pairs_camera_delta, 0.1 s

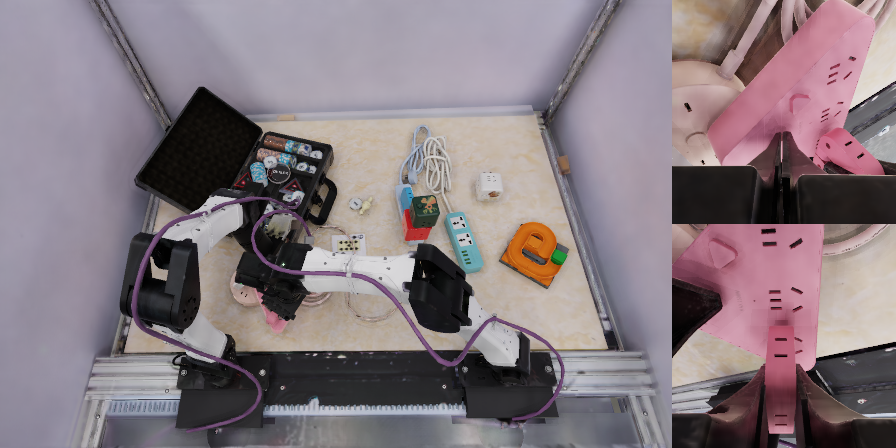R -127 189 932, -11 31 94, 84 54 -8, 16. L -150 137 978, 35 61 71, 81 19 -56, 0. Camera 982, -4 -49 -87

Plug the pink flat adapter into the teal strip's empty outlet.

R: position x=+12 y=-26 z=-18 rotation rx=+0.4 ry=-2.3 rz=+1.3 grip=-16 | L: position x=-11 y=+0 z=+28 rotation rx=+3.6 ry=-2.4 rz=+3.9
